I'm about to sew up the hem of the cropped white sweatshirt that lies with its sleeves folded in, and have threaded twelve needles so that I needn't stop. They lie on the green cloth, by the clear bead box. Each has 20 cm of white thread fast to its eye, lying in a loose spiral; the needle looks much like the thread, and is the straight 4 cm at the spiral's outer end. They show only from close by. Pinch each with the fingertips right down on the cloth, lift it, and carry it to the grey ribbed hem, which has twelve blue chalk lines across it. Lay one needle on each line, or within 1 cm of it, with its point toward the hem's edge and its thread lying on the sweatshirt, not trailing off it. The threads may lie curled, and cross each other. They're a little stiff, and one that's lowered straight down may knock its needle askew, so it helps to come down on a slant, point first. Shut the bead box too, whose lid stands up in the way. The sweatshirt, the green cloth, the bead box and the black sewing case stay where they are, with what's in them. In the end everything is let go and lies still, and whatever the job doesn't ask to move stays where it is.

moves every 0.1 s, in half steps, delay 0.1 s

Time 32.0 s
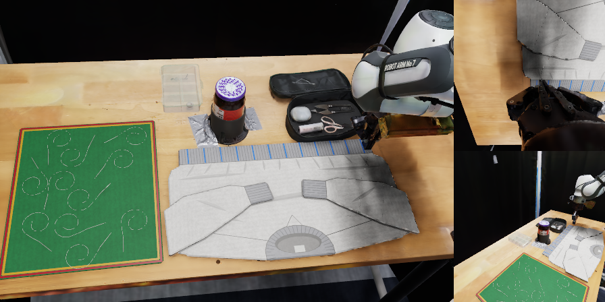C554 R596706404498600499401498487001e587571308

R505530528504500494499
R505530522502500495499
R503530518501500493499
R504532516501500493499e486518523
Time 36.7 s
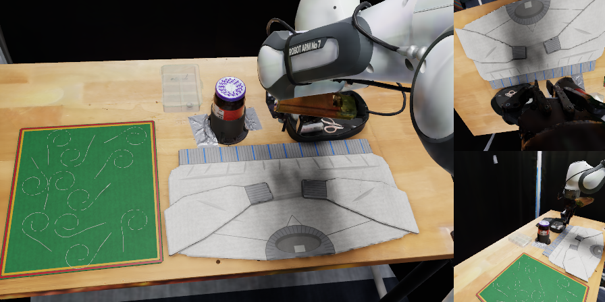C554 R547688399500600500400500510024e565557301

R408506460500516500500
R411506461499516498500
R411506461501516497500
R411506463501516497500
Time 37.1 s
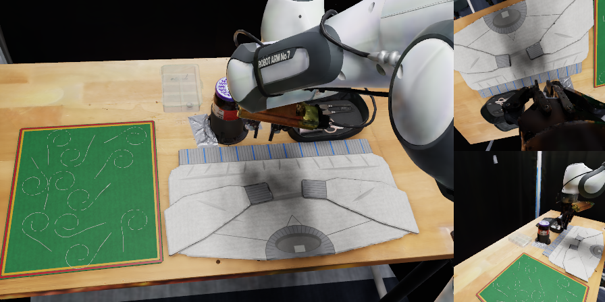C554 R533690395500600499401500517024e560557302

R412508465501516497500
R412510465501516497500
R411512467501516497500e459500500
R412516469499516498500
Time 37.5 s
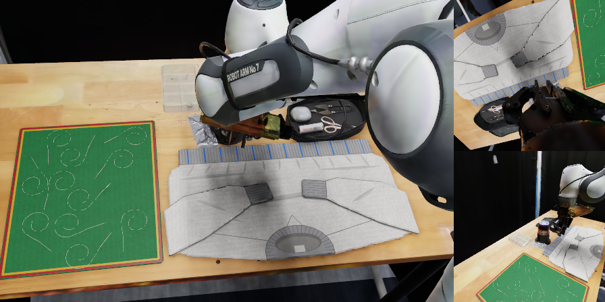C554 R519692391500600500403500524024e556557303

R413518471499516498500
R413520473499516498500
R415520476499516498500
R414520479500516500500
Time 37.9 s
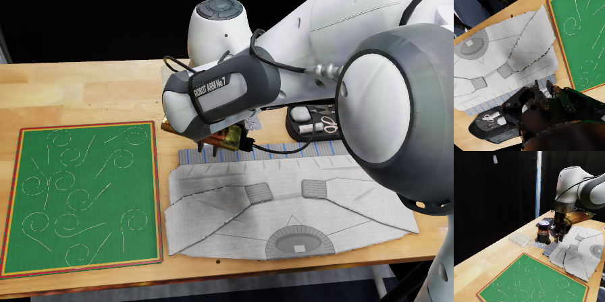C554 R504694386500600499405501531024e551558304

R411520482500516500500
R412520484500516500500
R412522484499516498500
R410524485499516498500
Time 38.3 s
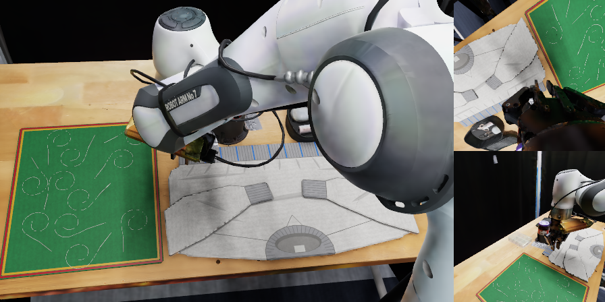C554 R491696383500600500407500538024e546560306

R410524485499516498500
R411526482499516498500
R411528482499516498500
R413530483499516498500
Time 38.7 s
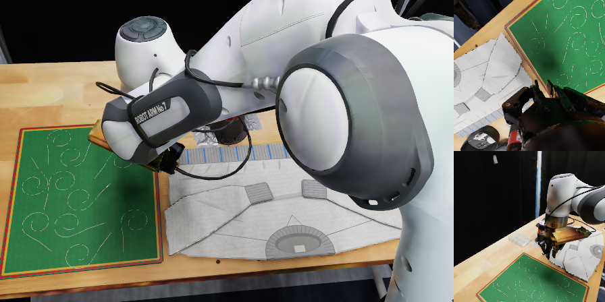C554 R477699379499600500410500544024e540563309

R413532483498516496500
R417532486498516496500
R426530487498514496500
R440526490498512496500e452530509
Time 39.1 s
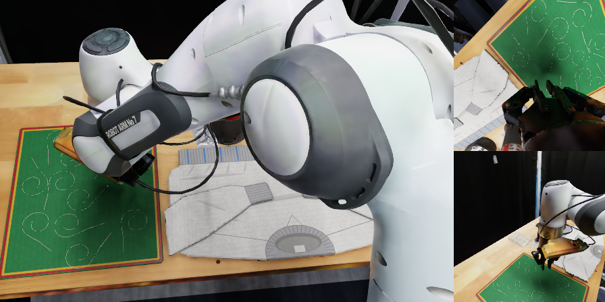C554 R463703376499600500414499551024e534568311

R456526492498510496500e457526507
R467526494498508494500
R472524494498508496500
R476522495498506496500
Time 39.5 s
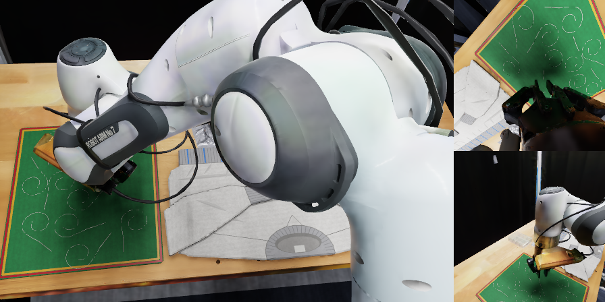C554 R456707375499600500416499554024e529571312

R481518495498506496500
R485518495
R488518496
R490520497
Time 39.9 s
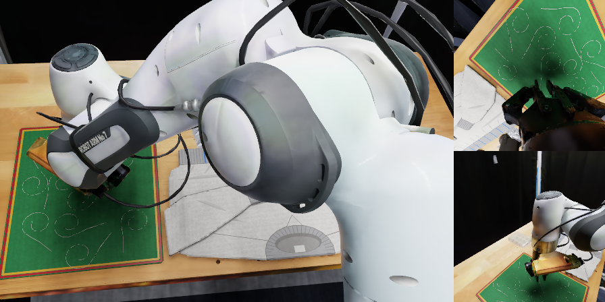C554 R453710374500600500417500555024e526574313

R492518497
R493514499
R495508498
R496504500
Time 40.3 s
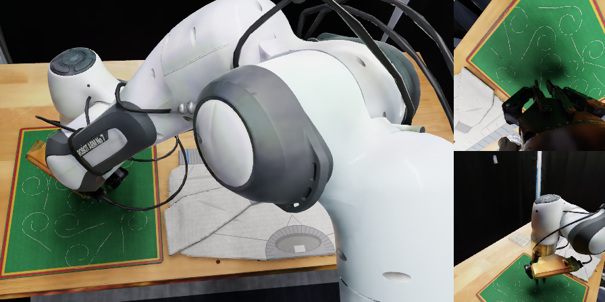C554 R453712374500600499417500556024e525575314

R497502499
R497502499
R497502497
R498502496
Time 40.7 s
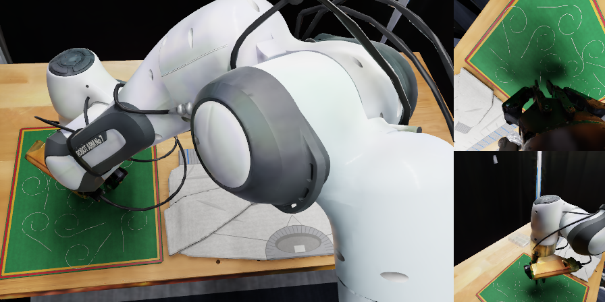C554 R452712374500600500417500556024e525575314

hold
hold
hold
hold
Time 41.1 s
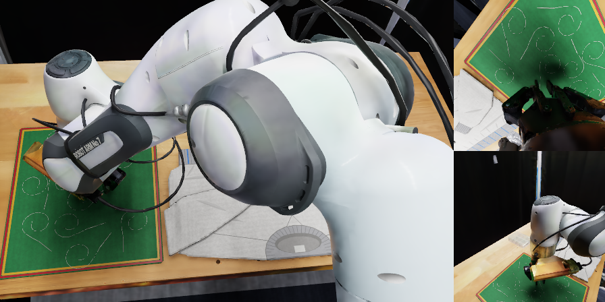C554 R452712374501600500417501556024e524575314

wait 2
R500506500
R499512503498502501500
R499518503
R499522503
R499524503
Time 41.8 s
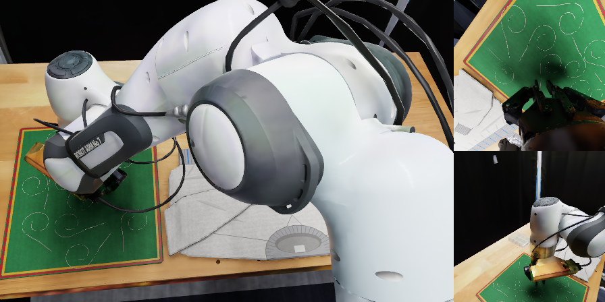C554 R452713374501600499418501557024e524576314

R499524503
R498524501
R500524500
R500524500500500500476
R500524500500500500476
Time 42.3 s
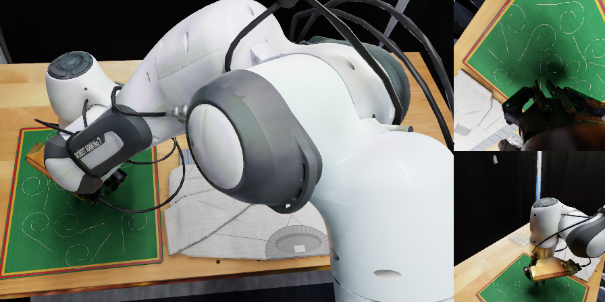C554 R452714374501600499418501557022e524577315

R501524497500500500480
R504526494500500500489
R506522493
R504520494
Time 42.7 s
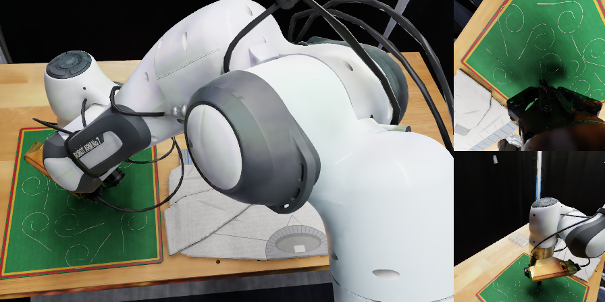C554 R452714375501600500418501557001e524577315

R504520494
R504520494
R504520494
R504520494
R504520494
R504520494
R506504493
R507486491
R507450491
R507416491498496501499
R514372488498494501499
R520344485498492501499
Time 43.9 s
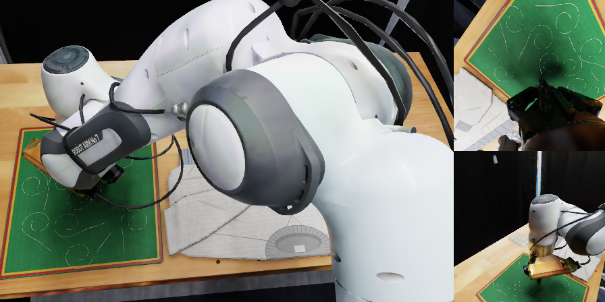C554 R452709376502600500418501557000e525574313

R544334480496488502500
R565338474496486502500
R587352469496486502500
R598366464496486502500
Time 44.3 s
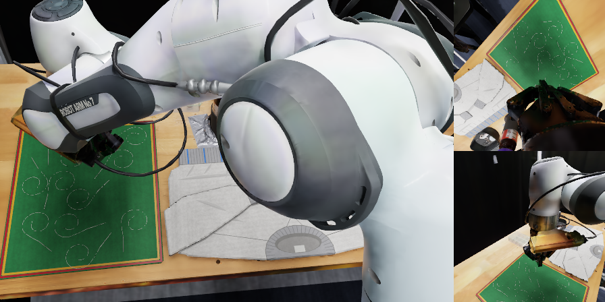C554 R455686377502600501416501554000e530564305

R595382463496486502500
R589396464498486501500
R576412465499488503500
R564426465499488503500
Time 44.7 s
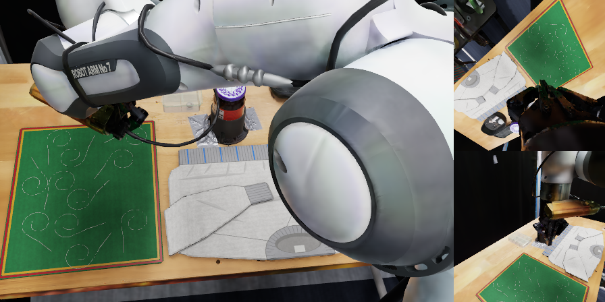C554 R466668376502600500413501550000e537554294

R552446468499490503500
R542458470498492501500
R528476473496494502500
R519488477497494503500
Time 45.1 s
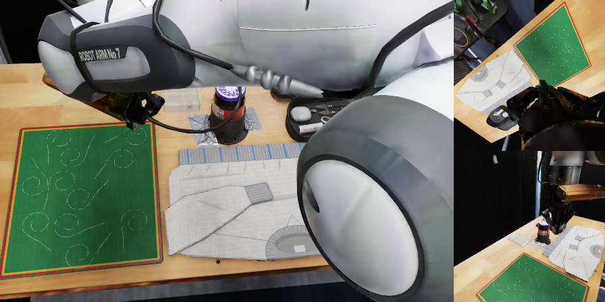C554 R473660375502600501412502547000e540549286

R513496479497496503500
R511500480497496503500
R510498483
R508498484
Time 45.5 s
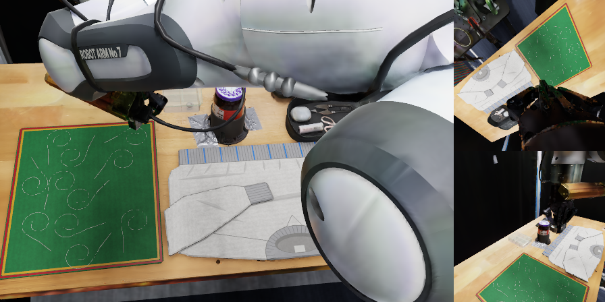C554 R474659374502600500412502547000e540549285

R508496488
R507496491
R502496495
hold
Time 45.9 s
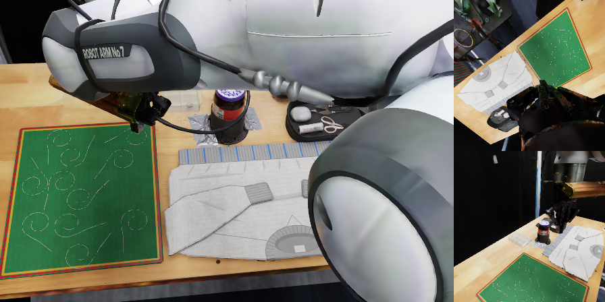C554 R475659372501600499411502545000e541548283

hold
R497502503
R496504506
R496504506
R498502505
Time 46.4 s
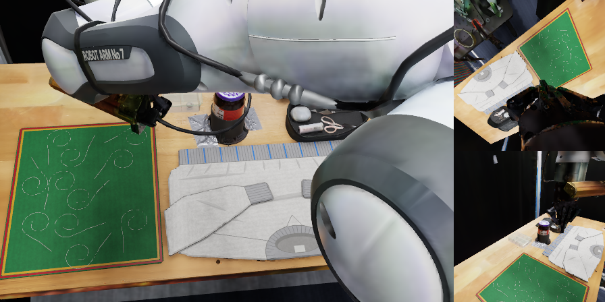C554 R475658372501600499411501545000e541548282

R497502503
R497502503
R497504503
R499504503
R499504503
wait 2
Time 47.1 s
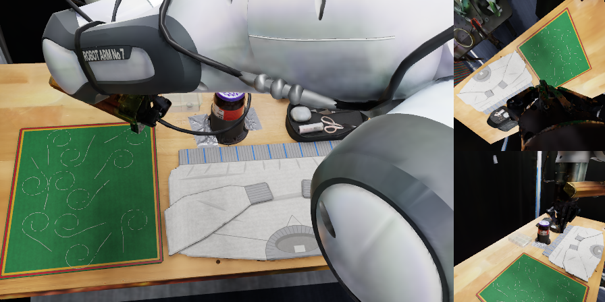C554 R475658372501600500411501545000e541548283

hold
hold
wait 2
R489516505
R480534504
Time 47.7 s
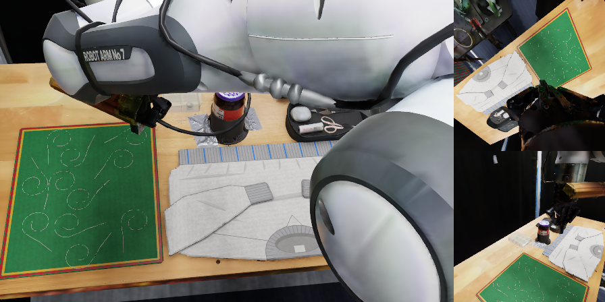C554 R475659372501600499411501545000e541548283

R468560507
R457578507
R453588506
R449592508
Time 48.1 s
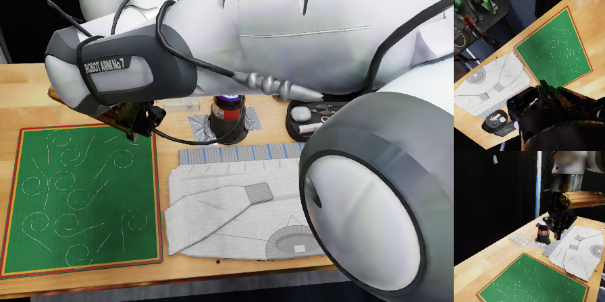C554 R471667372500600499410500545000e540550288

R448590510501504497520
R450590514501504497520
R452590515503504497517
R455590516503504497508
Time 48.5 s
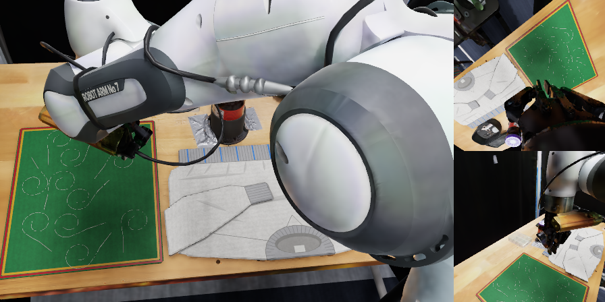C554 R465680372499600498411500545016e537556298

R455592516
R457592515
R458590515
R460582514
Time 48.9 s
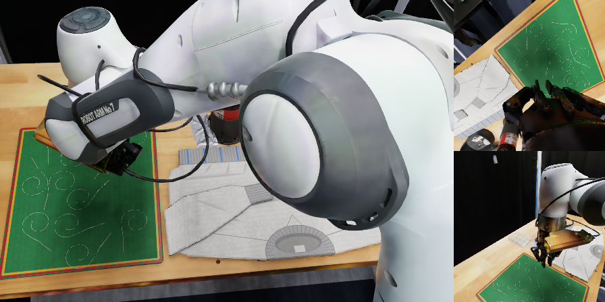C554 R459694373499600498411500545020e533563306

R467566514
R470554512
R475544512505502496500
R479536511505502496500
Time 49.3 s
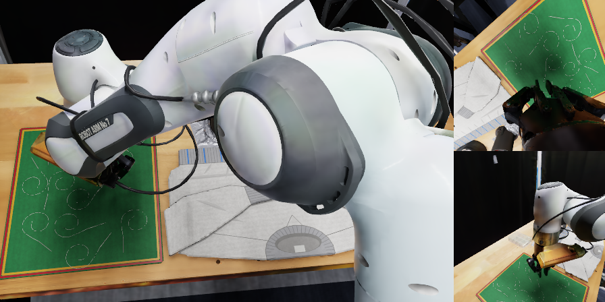C554 R455704374499600498411500545020e529570312

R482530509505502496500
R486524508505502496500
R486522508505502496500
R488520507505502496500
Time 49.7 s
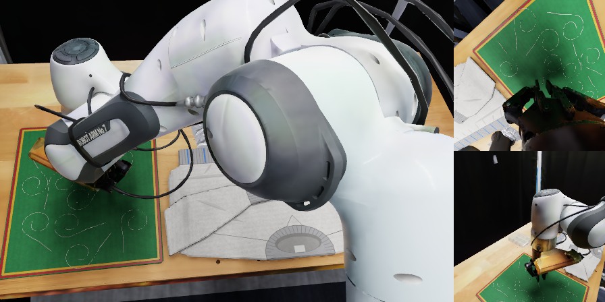C554 R453708374499600498411500546020e527573314

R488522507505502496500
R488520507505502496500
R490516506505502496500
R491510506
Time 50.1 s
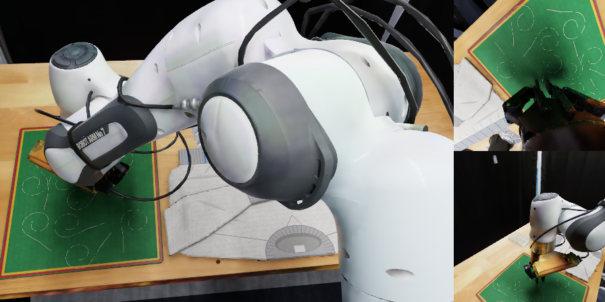C554 R452711375499600498411500546020e526575315

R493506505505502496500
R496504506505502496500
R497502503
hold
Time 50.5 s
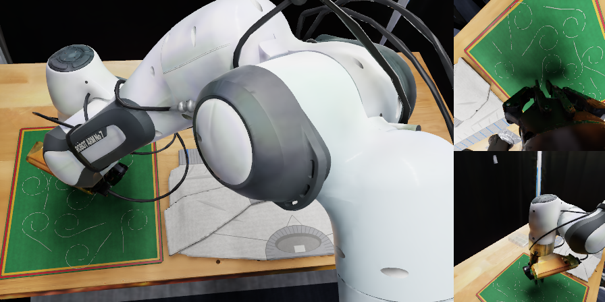C554 R452711375500600499411501546020e525576315

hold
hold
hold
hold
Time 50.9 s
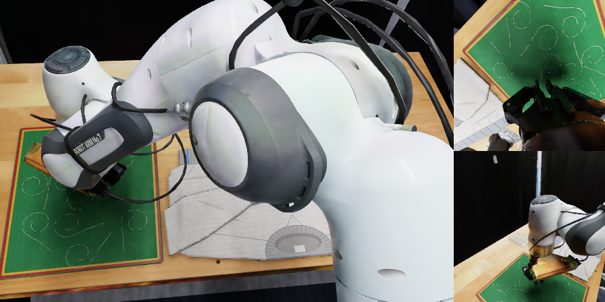C554 R451712376501600500412501547020e525576315

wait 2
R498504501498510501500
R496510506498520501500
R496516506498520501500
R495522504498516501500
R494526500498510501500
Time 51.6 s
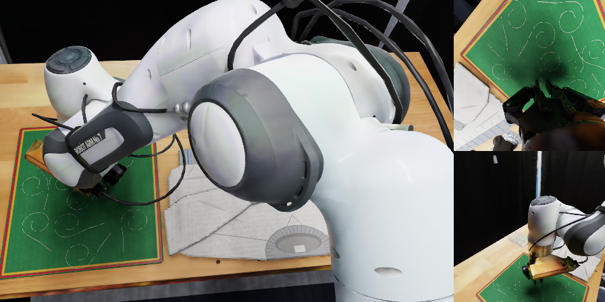C554 R452713376501600500415501553020e524577315

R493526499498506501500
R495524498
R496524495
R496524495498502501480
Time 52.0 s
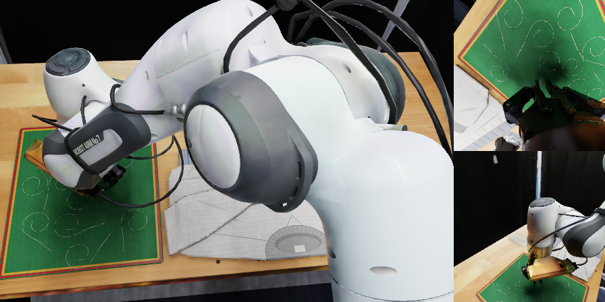C554 R452714377502600500417501555020e524578315

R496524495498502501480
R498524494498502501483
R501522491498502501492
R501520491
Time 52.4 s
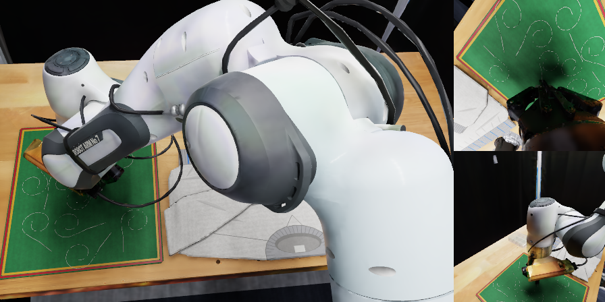C554 R451714377501600501417501556001e523578315

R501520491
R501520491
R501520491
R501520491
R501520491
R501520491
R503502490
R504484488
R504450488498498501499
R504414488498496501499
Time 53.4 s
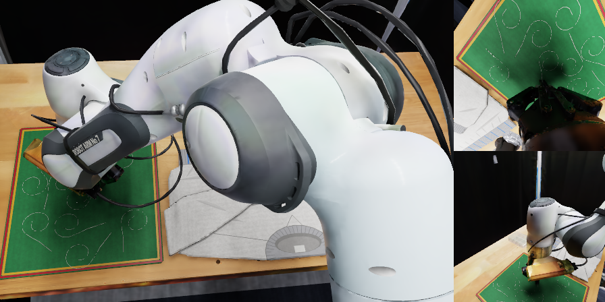C554 R451713377501600501417501556001e524577315

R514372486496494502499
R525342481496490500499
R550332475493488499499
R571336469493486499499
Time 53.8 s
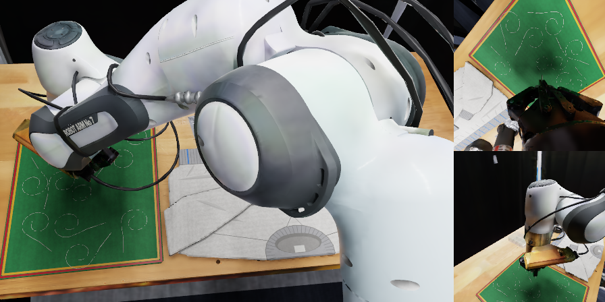C554 R450698379500600502416499555001e527571311

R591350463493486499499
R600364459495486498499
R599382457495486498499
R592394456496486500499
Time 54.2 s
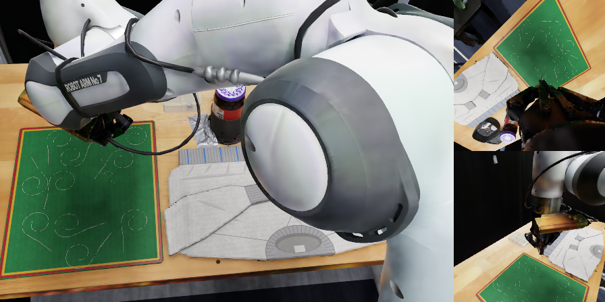C554 R459676380501600502414500551001e534559301

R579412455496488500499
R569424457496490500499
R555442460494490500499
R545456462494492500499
